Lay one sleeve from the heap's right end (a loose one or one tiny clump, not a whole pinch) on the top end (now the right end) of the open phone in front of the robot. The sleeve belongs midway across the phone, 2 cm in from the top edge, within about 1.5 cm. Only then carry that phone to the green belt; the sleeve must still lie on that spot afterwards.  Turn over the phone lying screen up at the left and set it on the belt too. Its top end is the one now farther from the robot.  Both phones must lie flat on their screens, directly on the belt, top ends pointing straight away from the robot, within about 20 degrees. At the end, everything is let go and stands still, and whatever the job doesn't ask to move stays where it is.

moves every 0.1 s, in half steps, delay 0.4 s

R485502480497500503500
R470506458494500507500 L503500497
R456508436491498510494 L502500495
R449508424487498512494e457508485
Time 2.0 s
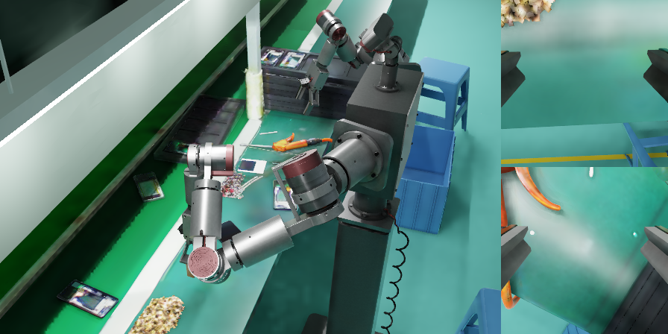C535 R550788765469594514473477593082e604746791 L464791544500600499538501593081e473743499

R439510410486498512490e454508482
R433510406487498516493
R430510399485496517491
R431512396485496515494
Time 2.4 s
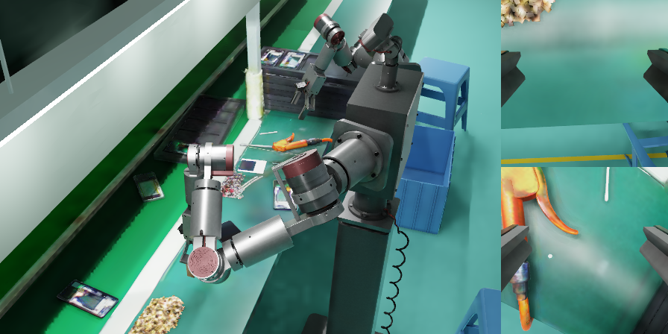C535 R543790755464593510474480595079e597750787 L464791544500600499538501593081e473743499

R431512394485498515491
R433512396485498515493
R433512396485498515490
R433512396485498515494
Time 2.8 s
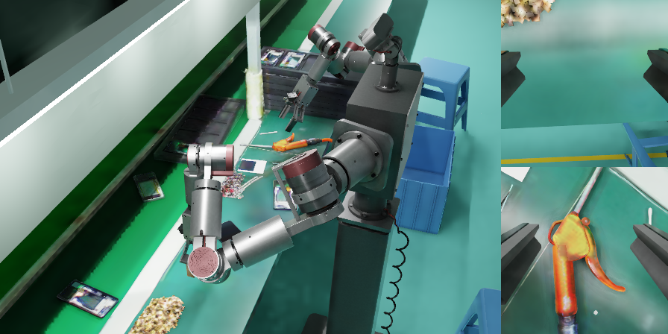C535 R530792736454589500475487596069e587754781 L464791544500600499538501593081e473743499

R436520403486498512492
R439526410489498511494
R449532428492500507493e496536448
R457536442494500502495e500532452
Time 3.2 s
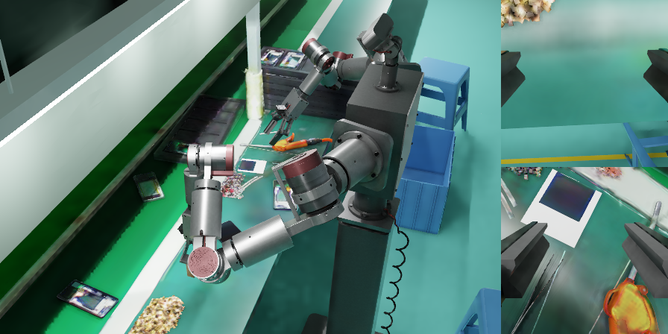C535 R514795714443582490475494597058e580761770 L464791544500600499538501593081e473743499

R468534459
R476530469
R488516486
R498504494
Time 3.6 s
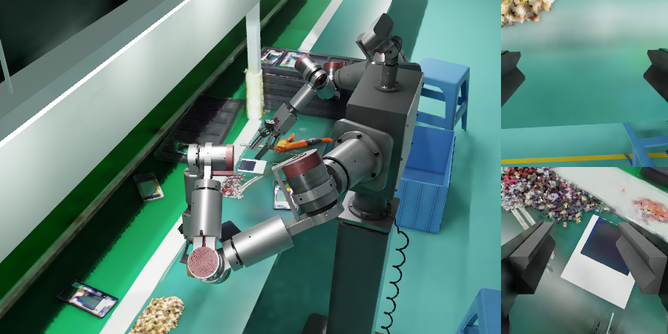C535 R502800698438577484474499597049e578767761 L464791544500600499538501593081e473743499

hold
hold
hold
hold
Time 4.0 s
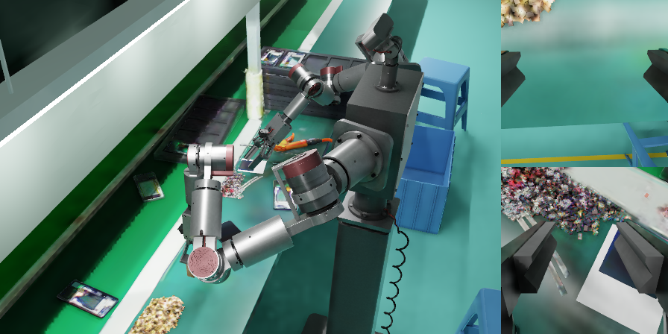C535 R498805693438577484474500597048e577770756 L464791544500600499538501593081e473743499

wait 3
R495506498499500503488
R490510496499500503488
R488518492500500500482
R485524491500500500488
R488528492500500500485
R491528495500500500490
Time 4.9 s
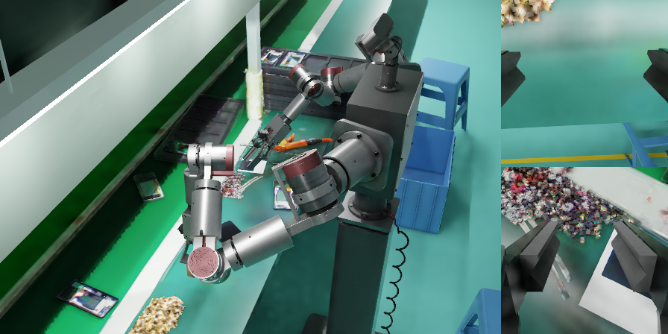C535 R497805692437576483474500597040e578770756 L464791544500600499538501593081e473743499

R496520495500500500494
R498514496
R499508498
hold
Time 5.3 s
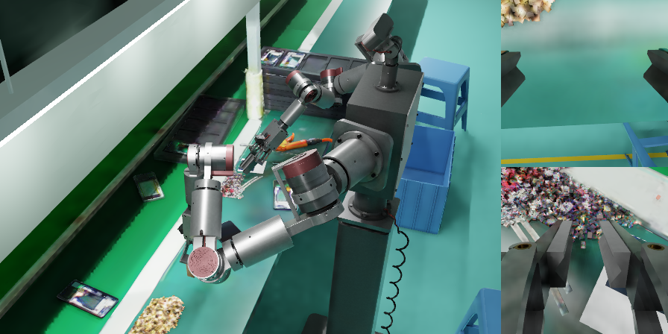C535 R494810691437576483474500597020e579771755 L464791544500600499538501593081e473743499

hold
hold
hold
R501502502499500498500
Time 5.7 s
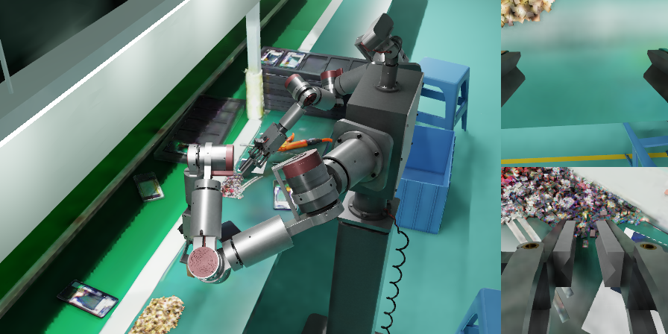C535 R493813690437576483474500597017e580772754 L464791544500600499538501593081e473743499

R500504500
hold
R500504500
hold
R500504500
hold
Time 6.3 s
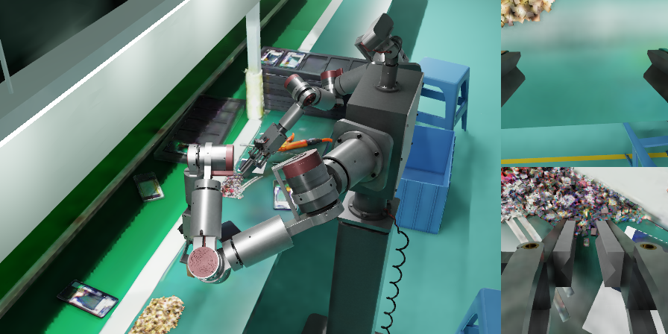C535 R494814690438576483474501597017e580772754 L464791544500600499538501593081e473743499

R500502500
R500502500
R498504501
hold
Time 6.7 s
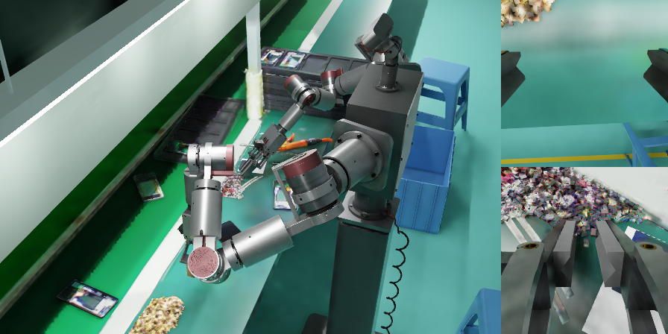C535 R493814690438576483474501597017e580772754 L464791544500600499538501593081e473743499

hold
R500502500
R500504500
R500500500
R500500500
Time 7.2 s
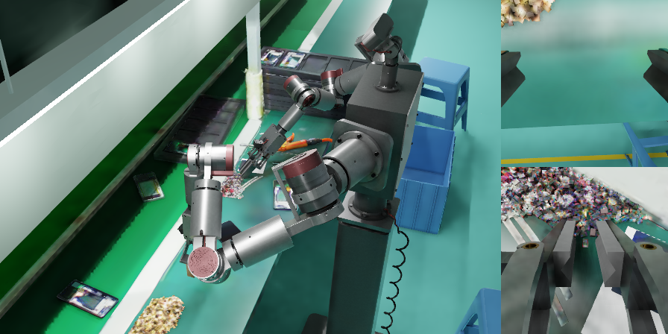C535 R493815690438576483474501597017e580773754 L464791544500600499538501593081e473743499

R500500500
R503498501
R503496501
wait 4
R500500500500500500489
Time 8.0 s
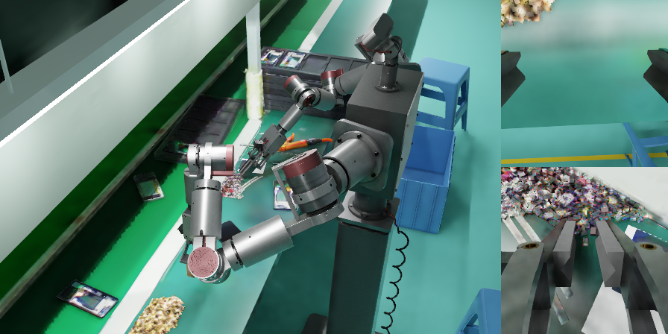C535 R493815690438576483474501597017e580773754 L464791544500600499538501593081e473743499

R500500500500500500489
hold
hold
hold
hold
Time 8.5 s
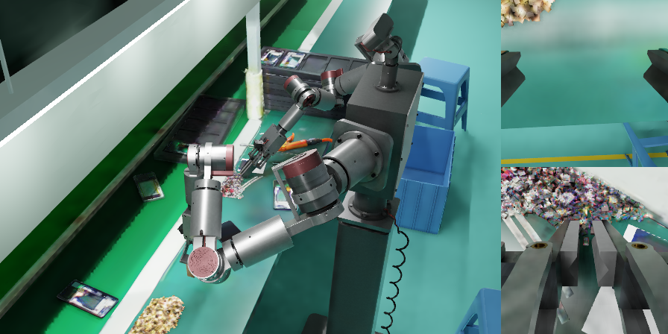C535 R493815690438576483474501597007e580773754 L464791544500600499538501593081e473743499

R500492500
R500486500
R509474496
R518464492
R537464485501488497500
R554464478503478497500
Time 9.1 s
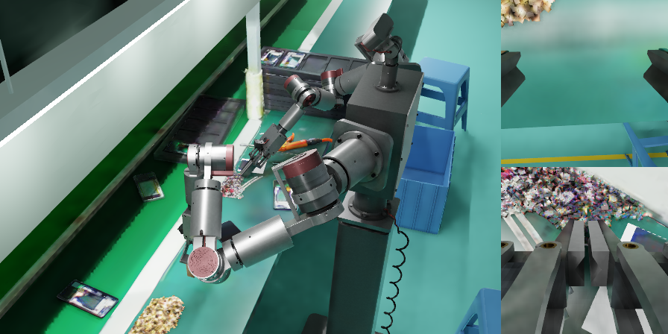C535 R494814691438577483474500597004e580772754 L464791544500600499538501593081e473743499

R568478476504470494500
R578490470505462491500
R581498471505462491500
R577502473505462491500
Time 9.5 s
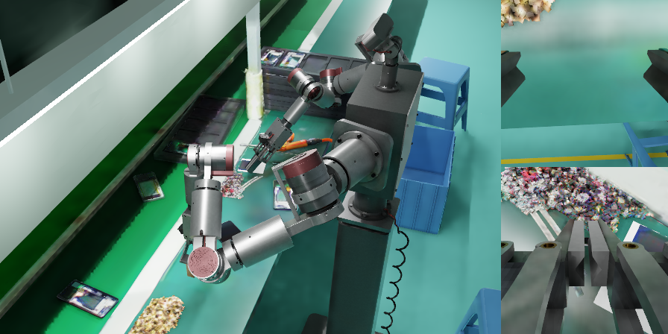C535 R500807688440578480469500595004e578771755 L464791544500600499538501593081e473743499

R570510476503470492500
R561516479502478495500
R545522484501486497500
R530526490
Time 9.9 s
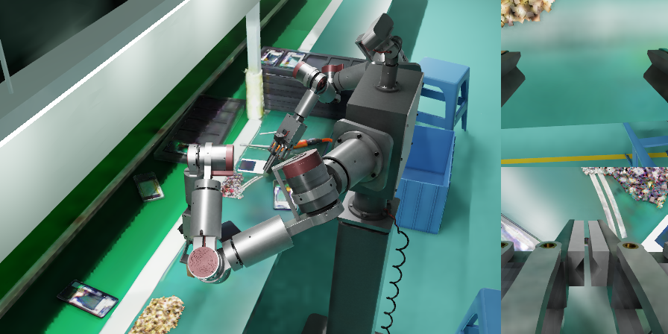C535 R517805681452582468444499583004e578769759 L464791544500600499538501593081e473743499

R516516496e517514493
R506504498e507508491
hold
hold
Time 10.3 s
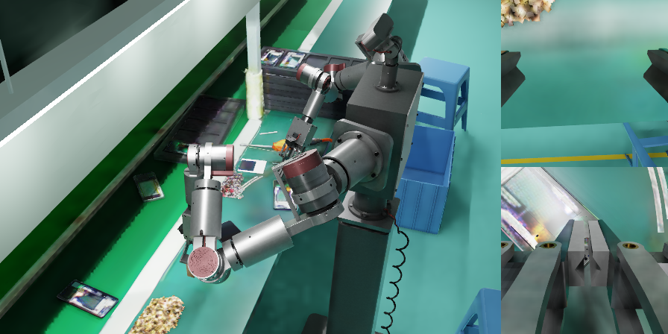C535 R528809677459584463432500574004e580769760 L464791544500600499538501593081e473743499

hold
hold
R500506500
R500512500
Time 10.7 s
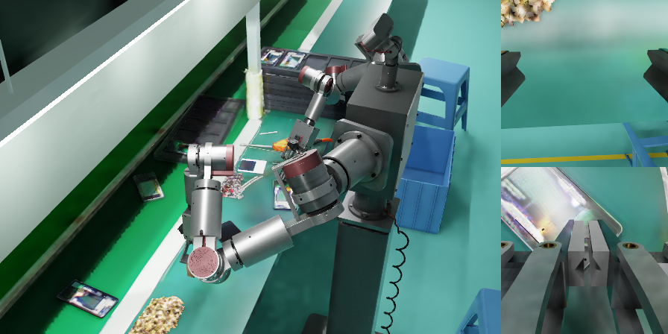C535 R529810677460584463432500574004e582771760 L464791544500600499538501593081e473743499

R501514502
R501512502
R500508500
R500506500
R500504500500500500515
R500500500500500500515
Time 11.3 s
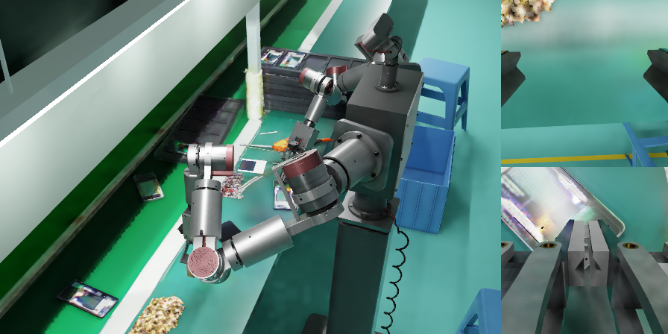C535 R529812677459583463432500573004e584771760 L464791544500600499538501593081e473743499

R500500500500498500510
Re503506492
Re503506490
hold
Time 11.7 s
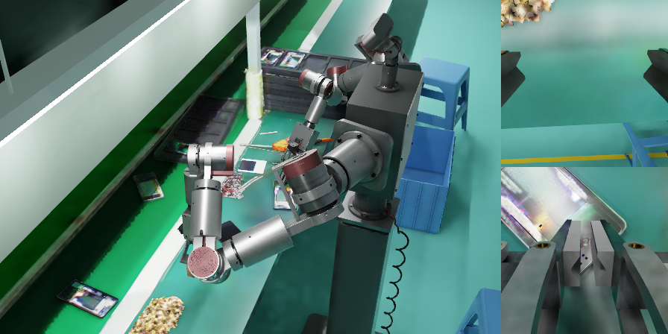C535 R529813677460583463432500573012e585772760 L464791544500600499538501593081e473743499

hold
hold
R503486501 L511504526505506502500
R504472505 L523506551509512505500
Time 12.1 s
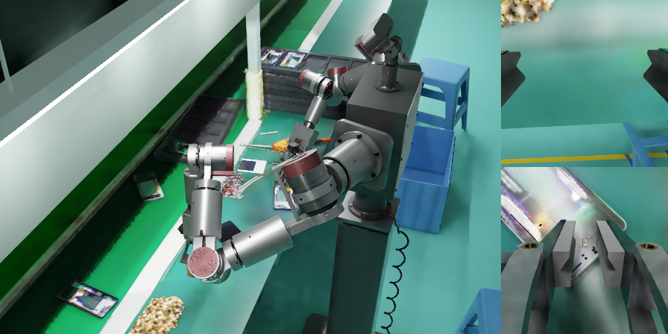C535 R529813677460583462432500573017e585772760 L464791544500600499538501593081e473743499

R510460520502500499506 L534510572513516505500e493492514
R516450533503500497506 L539510590516520507500e490490517
R523452562505500496509 L544510603517524510500
R529458586507500495507 L552512615520528511500
R531468602508500493509 L556514620521528509500
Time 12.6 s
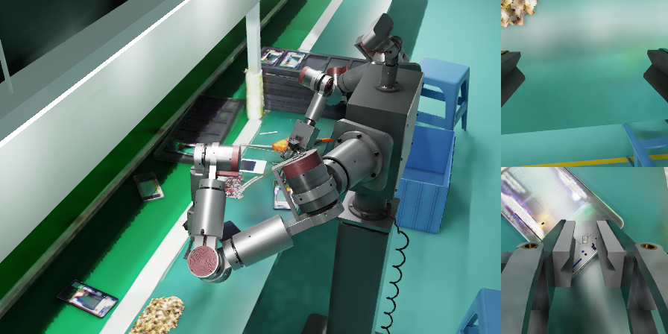C535 R531810678461584463432500573018e584771761 L468792551498600503543498590081e473744502

R533474607508500493506e542472561 L556514622521528509500
R533478601508502493508e548476554 L559514623522528511500
R531482591506502493506 L564514623523528508500e601622640
R525486572504500494506 L571516626524526505500
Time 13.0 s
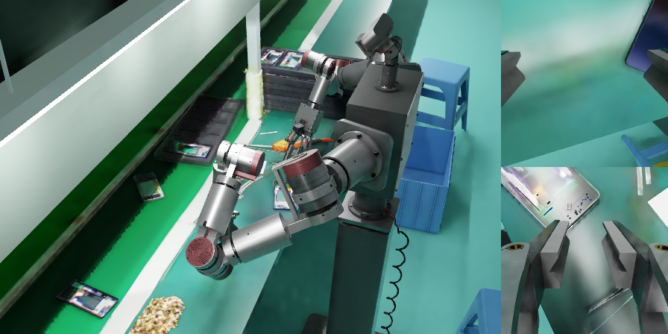C535 R536800692464587466431501573028e583765767 L477794573492598517559491580081e473748512

R520490559504502494500 L571516626522526506500
R511494532 L561516618521526509500
R504498509 L557514617522526511500
L558516619522526511500
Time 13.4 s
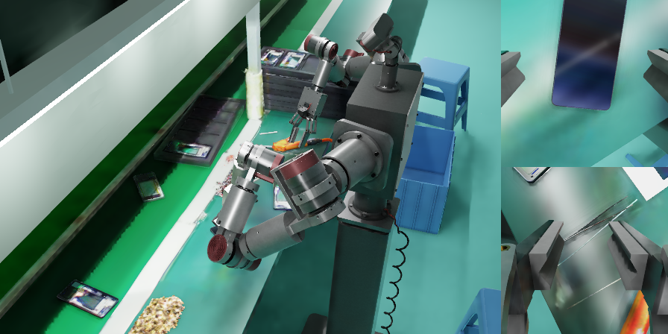C535 R542795711468590470431500572037e591759778 L488797599490593534575485564081e483764534

L558514619521526509500
L557514617521526509500
L557514617521526509500
L559518612518524508500
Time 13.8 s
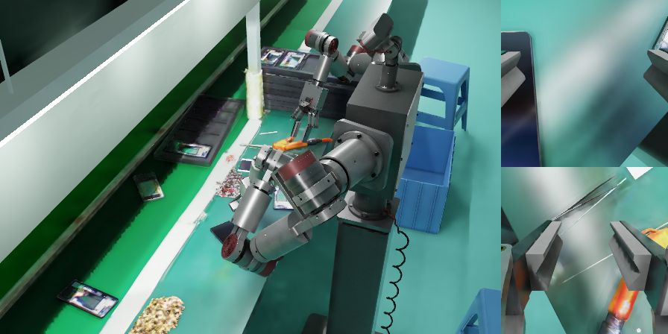C535 R544794717470591471432500573039e594757782 L500800625491586551588482545081e491770540

L558520604516522508500
L556528583513514505500
L552534563508508503500
L543532541503506501500
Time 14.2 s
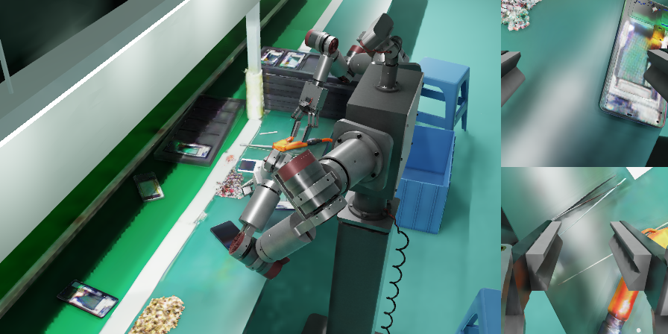C535 R544794717470591471432500573039e594757782 L512803651497576565596484524081e496772545

L535528527
L519514514
L508502503
hold
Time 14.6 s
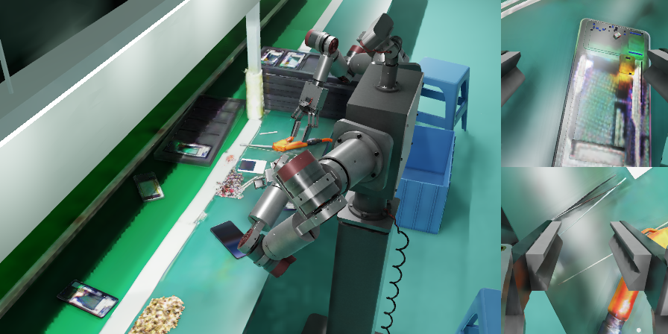C535 R544794717470591471432500573039e594757782 L523809667501571571598486513081e501773550

hold
L501506497
L503512497502502499500
L503516497
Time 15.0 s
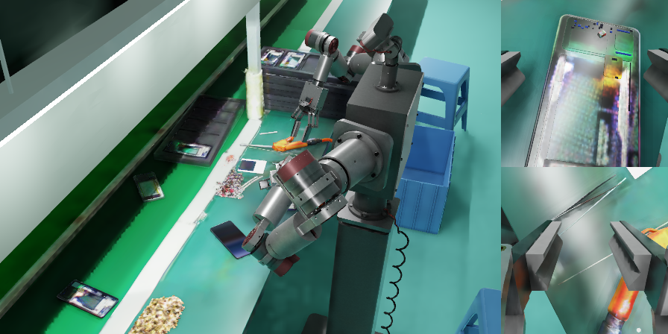C535 R544794717470591471432500573039e594757782 L526812670501571570598486512081e504774552

L498518496
L502514499e493496499
L506510498e492496501
L506504500
L511502500
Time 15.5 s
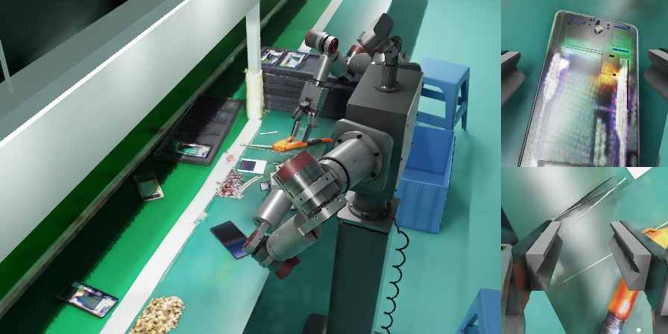C535 R544794717470591471432500573039e594757782 L527813670503570571598485511081e504775550

L513502499
L513500499498502501500
L512502497499508507500
L511504495501512513500
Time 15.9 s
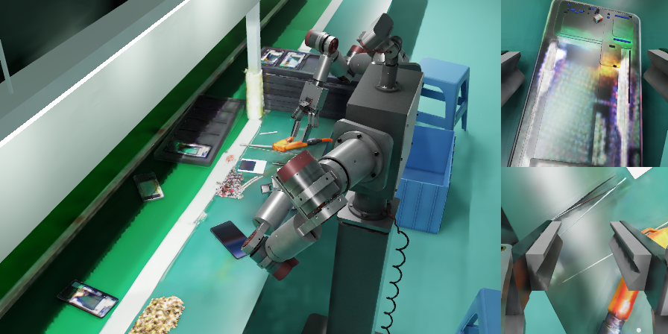C535 R545794717470591471432500573039e594757782 L528816669502570571598486511081e504774550

L507506495501512513500
L505506496501514513500
L502504495501512513500
L500504496500510511500
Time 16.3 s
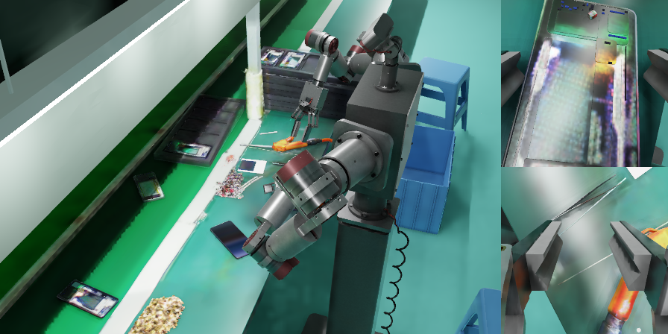C535 R545794717470591471432500573039e594757782 L531816669503571571599489507081e504774550

L499502498500506504500
hold
hold
hold
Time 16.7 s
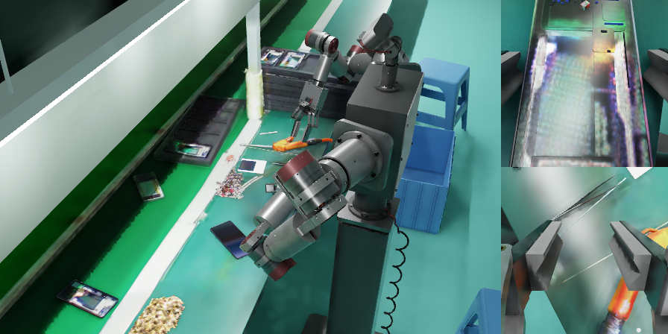C535 R545794717470591471432500573039e594757782 L532817668503571571600498498081e503774550

hold
L500500500500500500478
L500500500500500500478
L500500500500500500481
L500500500500500500481
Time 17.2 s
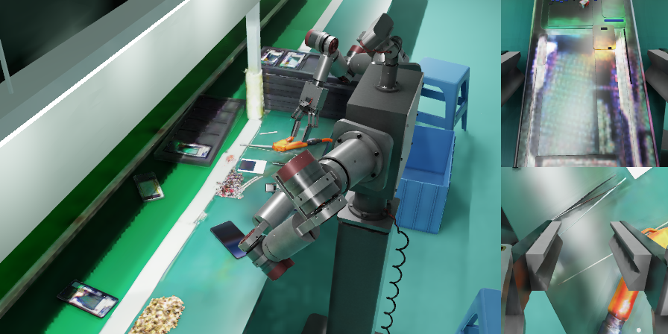C535 R545794717470591471432500573039e594757782 L532818668503571571600500496081e502773550

L499500498500500500481
hold
L496484500500498500490
L490468497
L469460493500492500490
L451456490501486502490
L423466482501478502490
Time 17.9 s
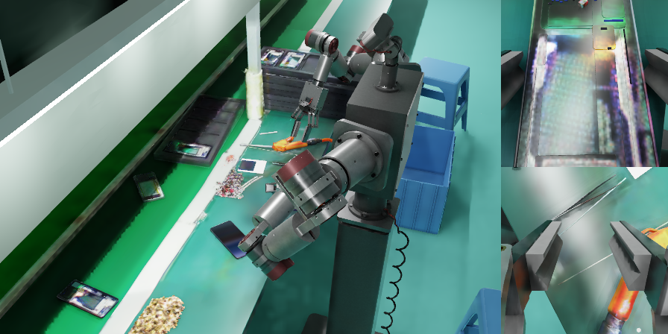C535 R545794717470591471432500573039e594757782 L532817667503571571600500496079e501773550

L401478476500472500490
L385492472500468500490
L377498468500466500490
L374502467500466500490
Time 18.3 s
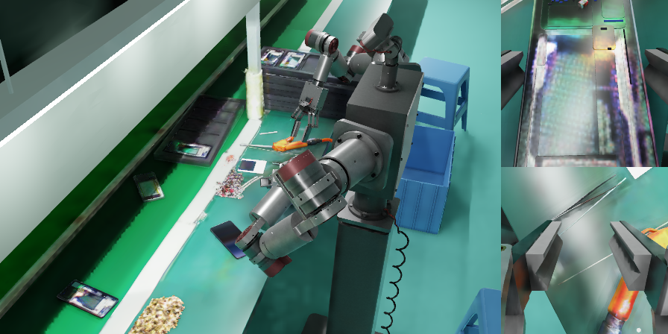C535 R545794717470591471432500573039e594757782 L524809666497571571600500504079e499771550

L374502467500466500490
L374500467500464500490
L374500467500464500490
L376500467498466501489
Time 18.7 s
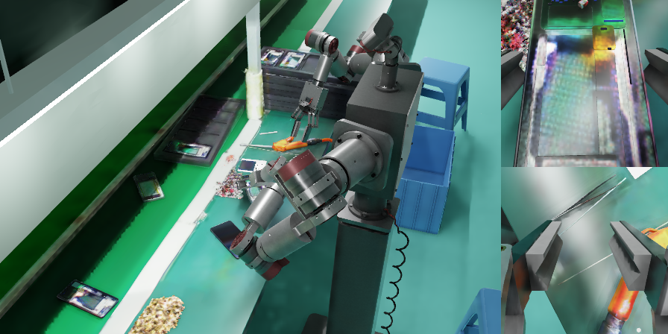C535 R545794717470591471432500573039e594757782 L500806660481570569596499527079e496771545

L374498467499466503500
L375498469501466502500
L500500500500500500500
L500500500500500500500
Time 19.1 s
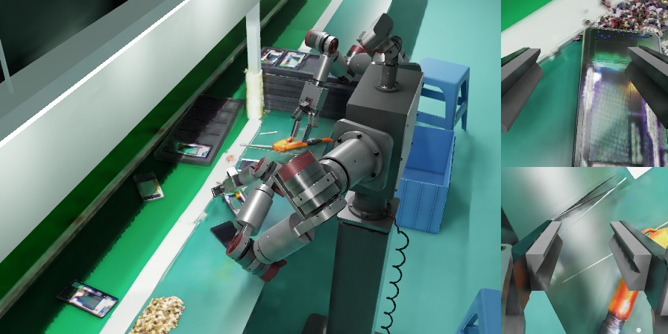C535 R545794717470591471432500573039e594757782 L473807653464571561586499552060e493770542

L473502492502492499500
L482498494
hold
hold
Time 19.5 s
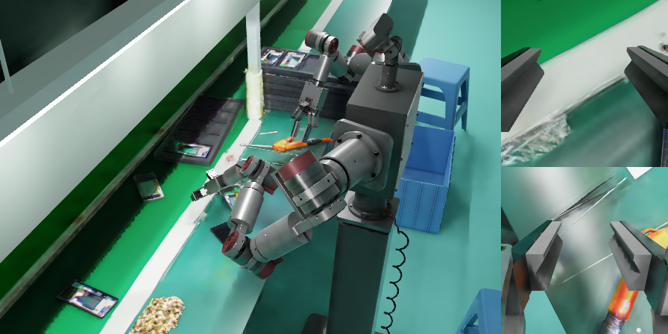C535 R545794717470591471432500573039e594757782 L458807649455570555577500563060e491769541

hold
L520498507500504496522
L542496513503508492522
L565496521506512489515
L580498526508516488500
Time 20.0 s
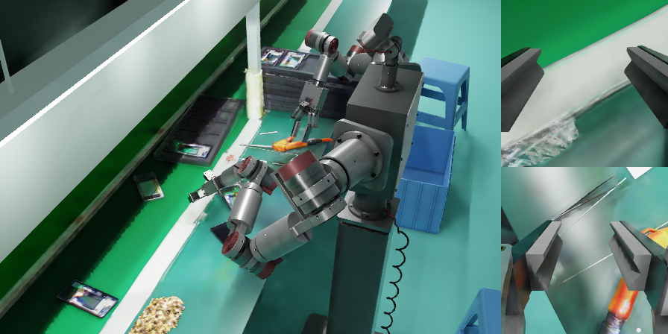C535 R545794717470591471432500573039e594757782 L455807648454570554576500565060e491769541

L580504526506514489500
L576510523504510490500
L561514518504506494500
L547518513
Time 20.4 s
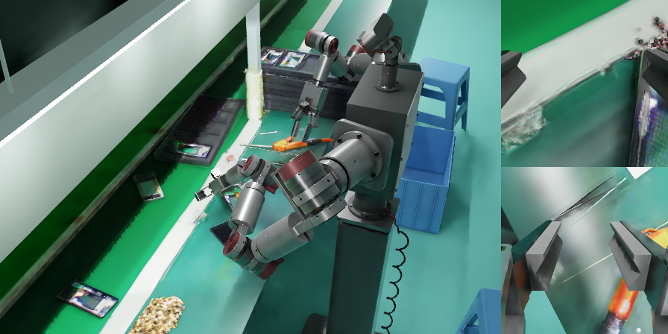C535 R545794717470591471432500573039e594757782 L465806651462571559580493560081e492770541

L525512507
L508504503
hold
hold
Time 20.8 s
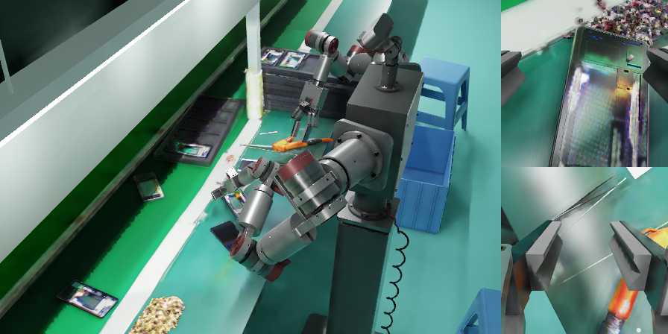C535 R545794717470591471432500573039e594757782 L479808656470571564583487554081e496772542

hold
L504500505497518503474
L507500512496536506474
L504498520494550507462
L503498523491558510477
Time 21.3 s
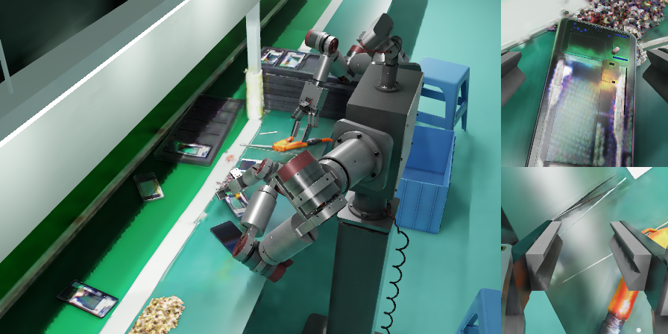C535 R545794717470591471432500573039e594757782 L482809657470571564583486554081e497773543

L499492524493558509475
L502490525493558509485
L500488522496542506485
L499488518497530503491
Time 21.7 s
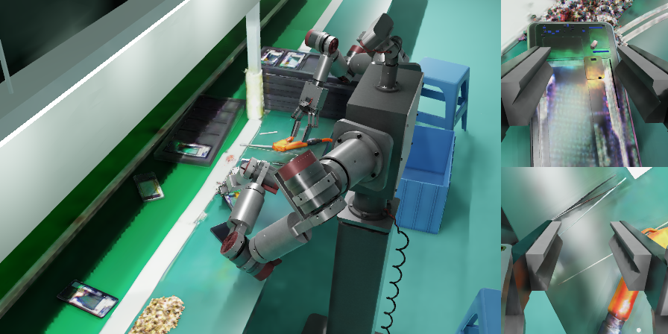C535 R545794717470591471432500573039e594757782 L486810660488573568597493525042e488767541

L499492509498518501495
L502492506499506498500
hold
hold
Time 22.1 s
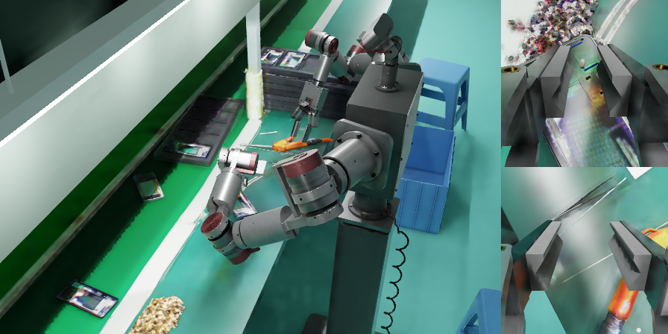C535 R545794717470591471432500573039e594757782 L486809665509576565599500487018e478755544

hold
hold
L501502502
L501504502
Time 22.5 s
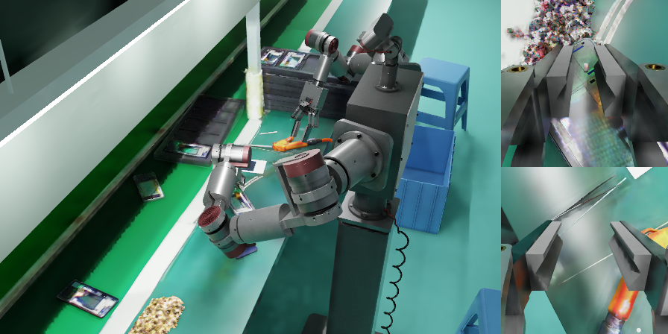C535 R545794717470591471432500573039e594757782 L486808666512576563598500481015e476752546

L503504501
L503504501501500502500
L502504504
L501504502
L501504502
L501504502
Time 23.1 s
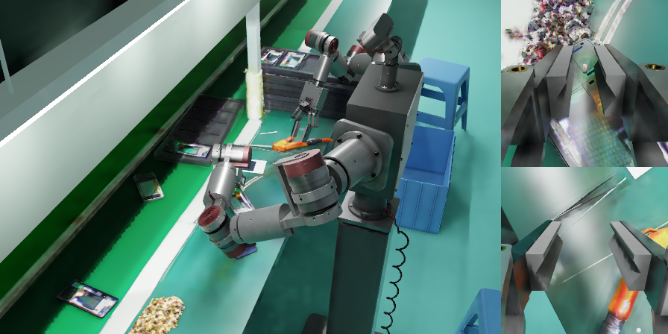C535 R545794717470591471432500573039e594757782 L486809666512576563598500481015e476752546

L501504502
L500504500
L500504500
L502504499
